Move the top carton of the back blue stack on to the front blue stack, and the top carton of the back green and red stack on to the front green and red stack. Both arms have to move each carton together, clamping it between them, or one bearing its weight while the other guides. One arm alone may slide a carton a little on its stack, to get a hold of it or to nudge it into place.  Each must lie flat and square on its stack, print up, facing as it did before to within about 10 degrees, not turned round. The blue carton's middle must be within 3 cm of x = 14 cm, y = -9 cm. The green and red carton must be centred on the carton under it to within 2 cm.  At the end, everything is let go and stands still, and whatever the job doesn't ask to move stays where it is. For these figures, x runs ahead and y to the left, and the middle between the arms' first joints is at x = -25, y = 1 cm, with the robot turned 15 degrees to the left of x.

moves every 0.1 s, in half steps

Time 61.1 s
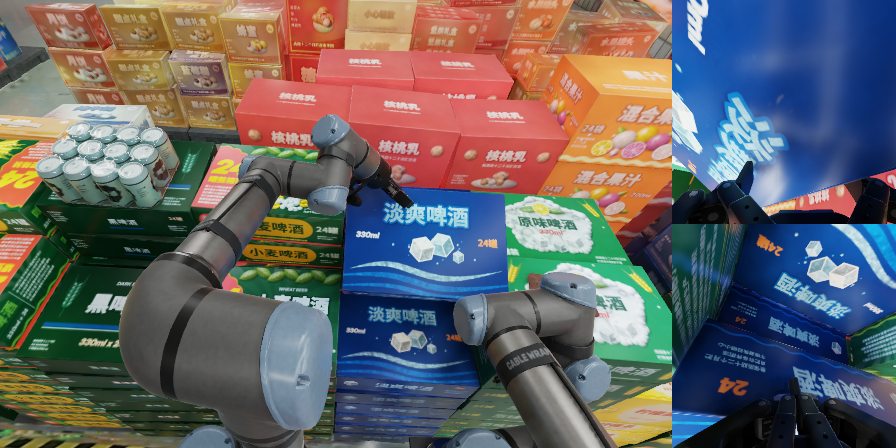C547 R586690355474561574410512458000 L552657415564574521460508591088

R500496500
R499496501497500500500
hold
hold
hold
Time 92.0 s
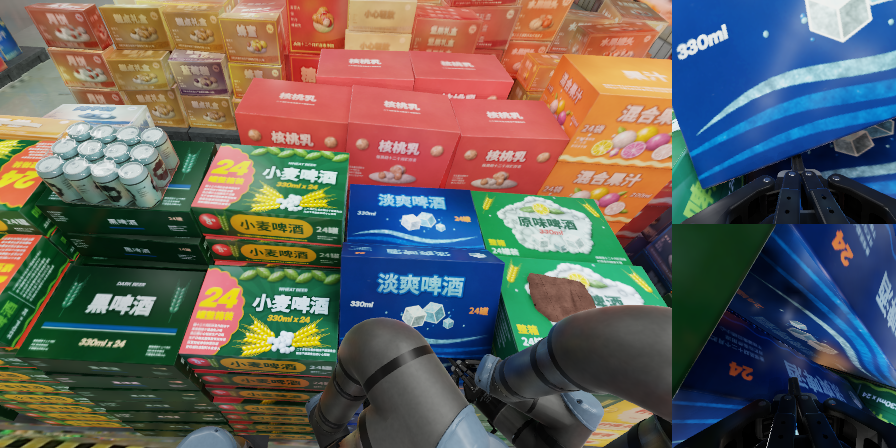C547 R586732338453532582430543443000 L536733340504539592593532483000

R500488497 L504492483
R499490499 L504494483
R499492499 L504496486
R497492500 L502498490
R497492500 L500500494
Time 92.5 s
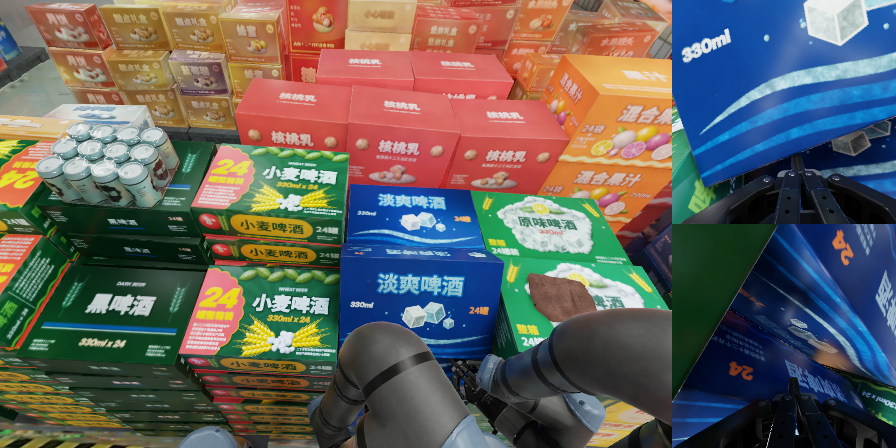C547 R586731337454532583430544444000 L536732339503538592593532484000

R499494501
R497492503
R497492503
R497492503
R497492503
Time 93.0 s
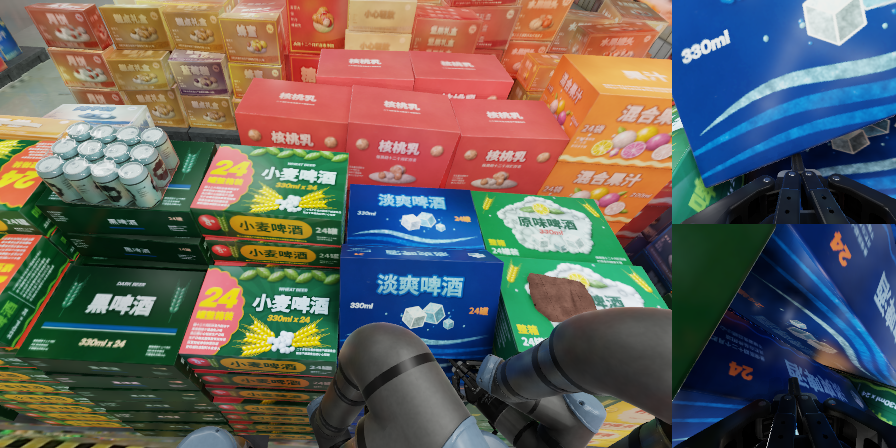C547 R586732337454532582430543444000 L536733338503538592593532483000

R497492503
R498490504
R498490504
R498490504
R498490504
R498490504
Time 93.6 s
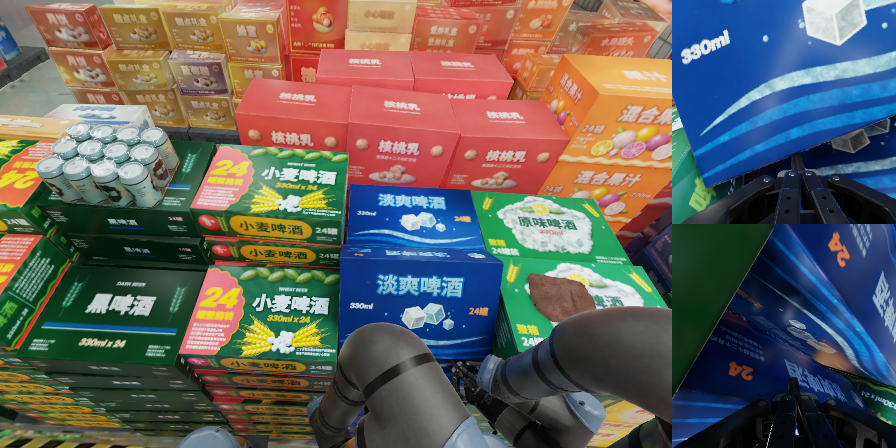C547 R586732337453532582430543443000 L536733338503538592593532483000

R498490504
R498490504
R498490504
R497490506 L501496501
R498490504 L501496501
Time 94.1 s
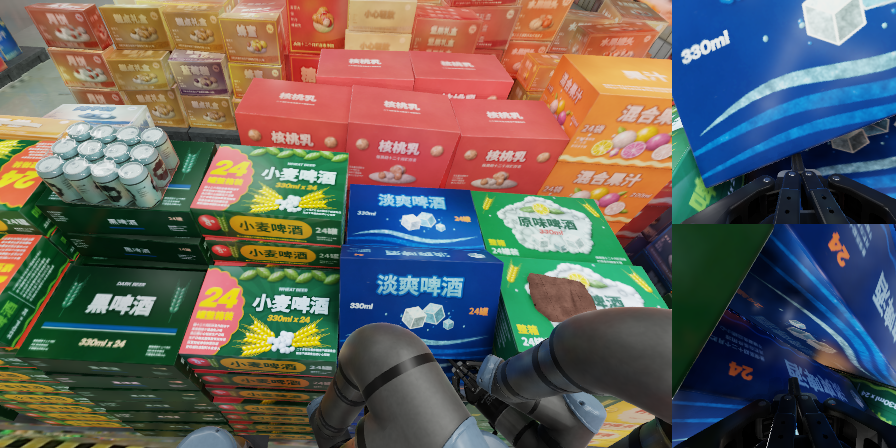C547 R586732337454532582430543443000 L536733338503538592593532483000

R497490506
R497490506
R497490506 L501496501
R497490506 L501496501
R497490506 L501496501
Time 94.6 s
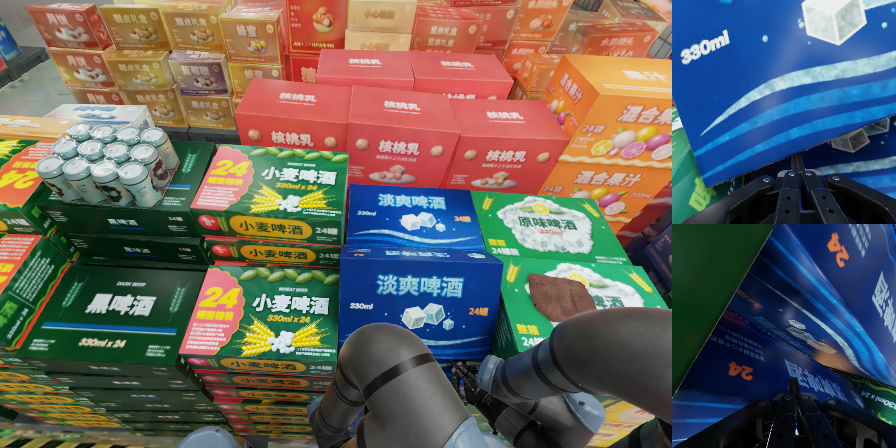C547 R586732337454532582430543443000 L536733338503539592593533483000

R497490506 L501496501
R498490507 L501496501
R498490507 L501496501
R498490507 L501496501
R498490507 L501496501
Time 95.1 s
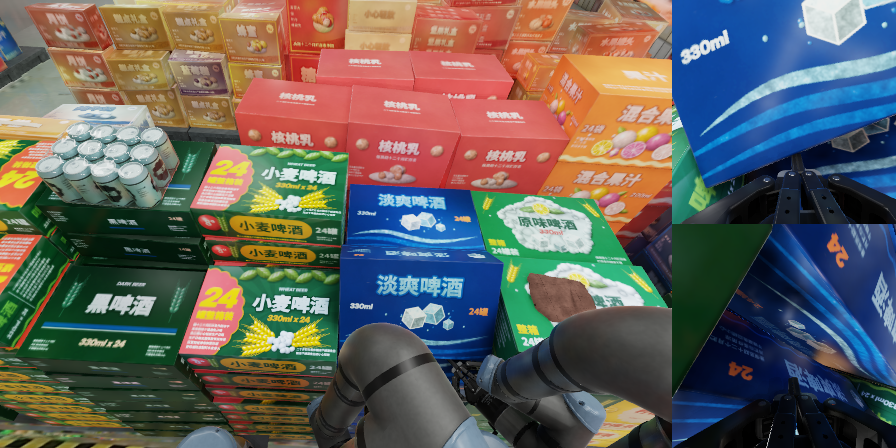C547 R586732337454532582430543443000 L536733338503539592593533483000

R498488507 L500496503
R498488507 L501494504
R498486507 L501494504
R498488507506498497500 L501494504
R498488507 L500496503
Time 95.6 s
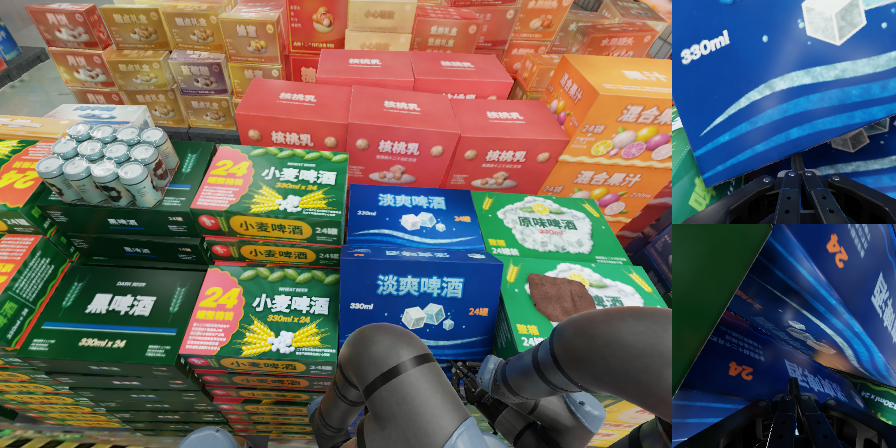C547 R586732337454532582430543444000 L536733338503539592593533483000

R498488507 L500496503
R498494507 L501498504
R500500500500500500500 L500500500
hold
R500500497 L499500499
R502500496 L500490497
R500498494 L499478496
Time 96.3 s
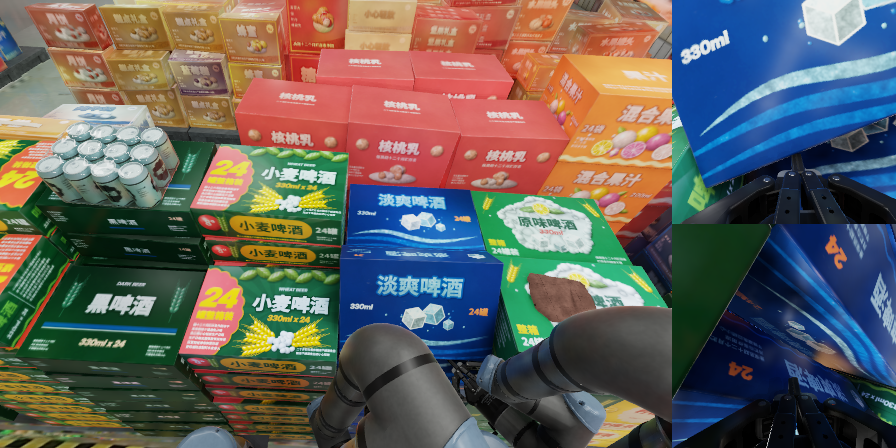C547 R586732336454533582429543443000 L536733338504539592593532483000

R500498494 L499468496
R499498493 L499458499
R500500492 L499462499
R498500491 L495466491
R499500493 L495464491
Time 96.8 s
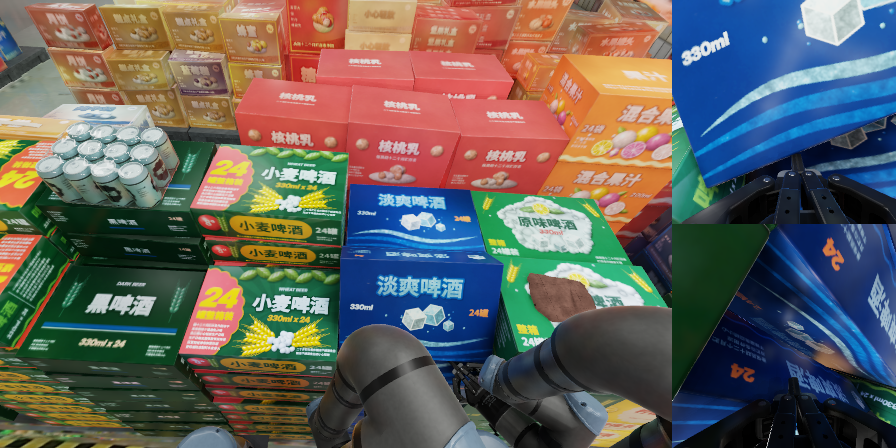C547 R586732336454533582430543443000 L536732336503540592593533482000

R499498496 L495454491
L496458493
L496460493
L492464488
L492466488
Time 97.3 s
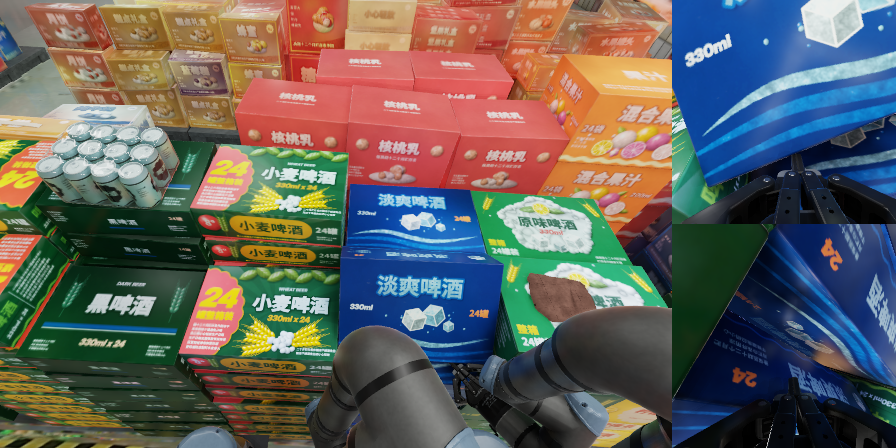C547 R586732335454533582430543443000 L535731335504540592592534482000

L492464491
L494470497
L496472498
L496472498
L496474501
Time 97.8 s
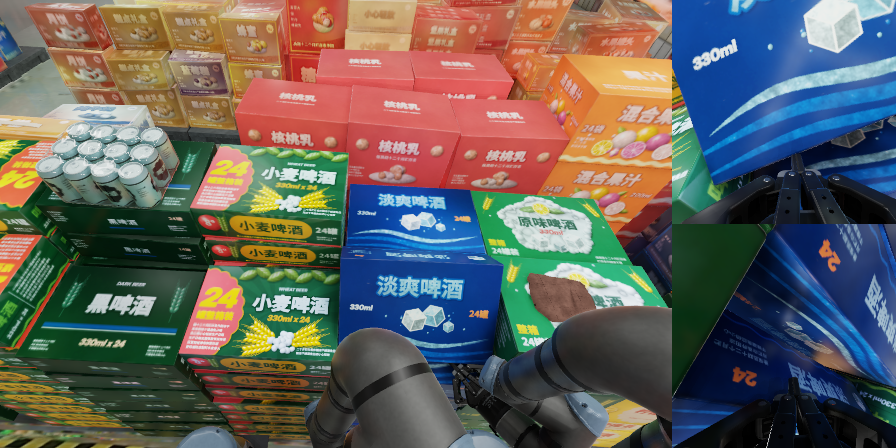C547 R587732335454533582429542444000 L535730334504540592593533482000

L499476501
R497492503 L499478501
R496490504 L499484501
R495486507507496499500 L500492500
R495482510507496499500
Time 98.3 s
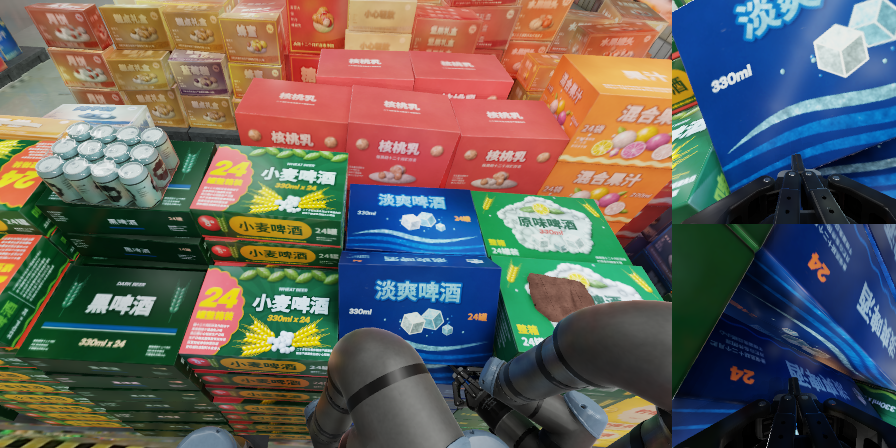C547 R587734334455535582428541444000 L535727334503538592593532483000

R495480510509496498500
R495482510509496498500
R495482510507496499500
R495480513509496498500
R495480513509494498500
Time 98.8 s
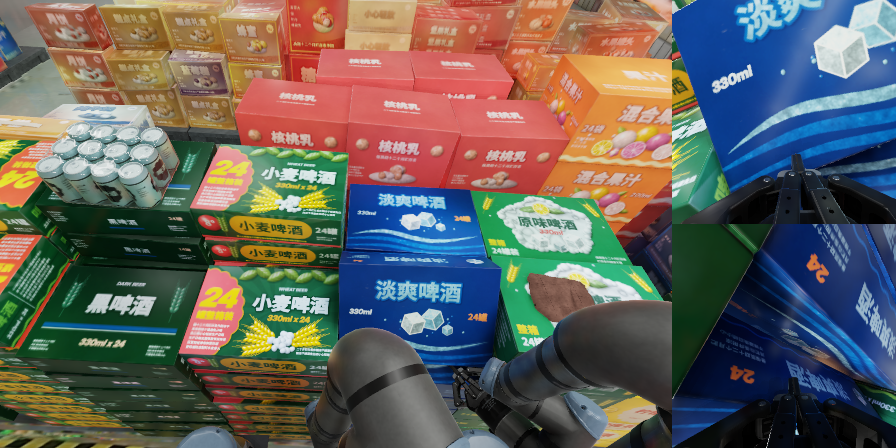C547 R587735334455535582428541444000 L535726334503538592593532483000

R495480513509494498500
R494476514509494498500
R495474515509494498500
R495476515509494498500
R495474515509494498500
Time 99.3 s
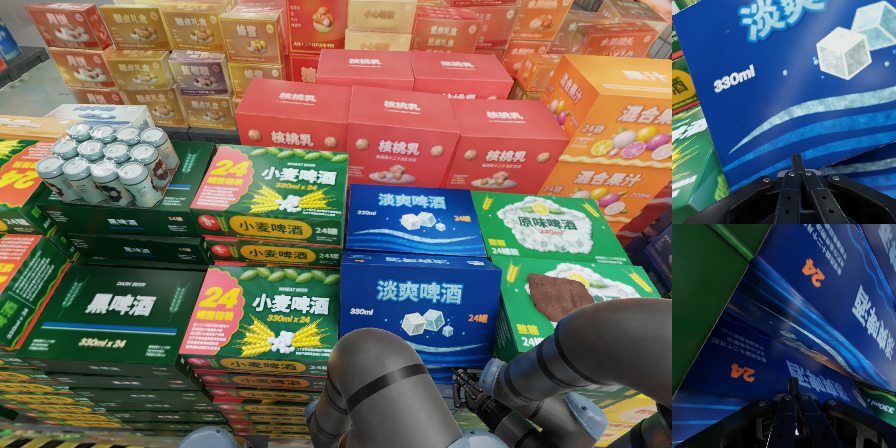C547 R587736333456536582428540444000 L535726334503538592593532483000

R494472517509494498500
R493468519511494498500
R493464522513492496500
R493466522513492496500
R492462524513492496500
